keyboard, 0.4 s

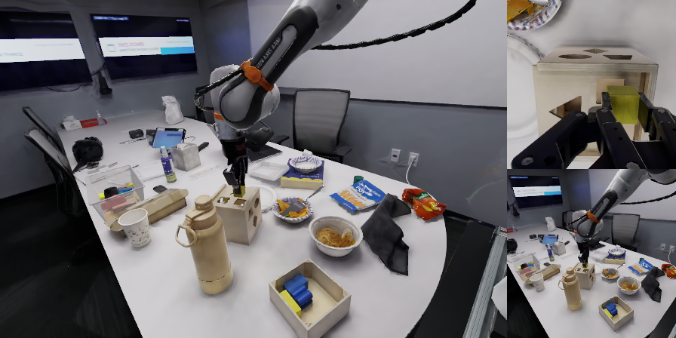R -74 355 629, 0 100 -1, -34 0 -94, 29. Camera 543, -4 42 91, 100 9 0

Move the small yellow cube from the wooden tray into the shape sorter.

> a4 f19 w6 i1 l1 x29
